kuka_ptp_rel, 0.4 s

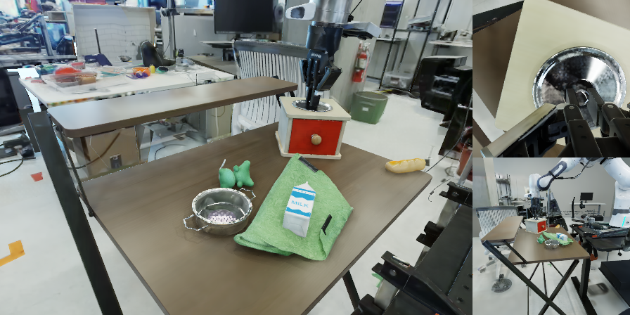R joints -17 43 6 -88 -6 131 -78, 694 -143 129, 0 0 -100, -94 34 0, 17. Camera 280 442 312, 68 -57 -46, -62 -78 5

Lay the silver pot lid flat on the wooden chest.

PTP_REL {A1 -0.11, A2 0.34, A3 0.12, A4 0.42, A5 -0.04, A6 0.07, A7 -0.06}
GRIP(41.7)
